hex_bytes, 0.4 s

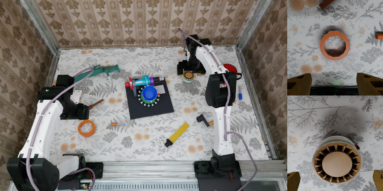R 228 898 648, 0 100 10, 100 0 1, 86. L -304 800 361, -1 99 14, 100 1 0, 51. Camera 965, -2 87 50, 100 2 0

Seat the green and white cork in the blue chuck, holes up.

7EF80387F8047ED80014B80080080080080080074D
